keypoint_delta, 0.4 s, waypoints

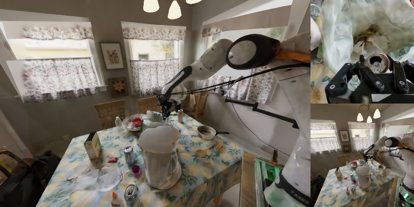R 43 431 769, -33 94 6, -22 -14 97, 58. Camera 663, -2 36 93, 100 7 0

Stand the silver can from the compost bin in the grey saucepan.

R543373498509501501511506492
